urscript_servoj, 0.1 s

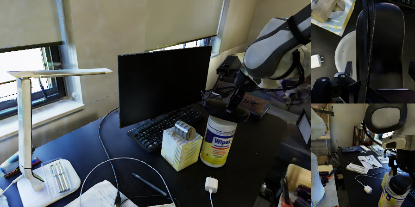R joints -35 -18 9 -160 16 158 135, 393 -199 243, 27 -8 -96, 11 -99 11, 88. Camera 235 516 616, 50 -72 -48, -80 -60 7
servoj([-0.6076, -0.3101, 0.1597, -2.7930, 0.2741, 2.7594, 2.3494])
rq_move(0)

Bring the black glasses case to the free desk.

servoj([-0.5910, -0.2341, 0.1560, -2.7734, 0.2930, 2.8097, 2.3214])
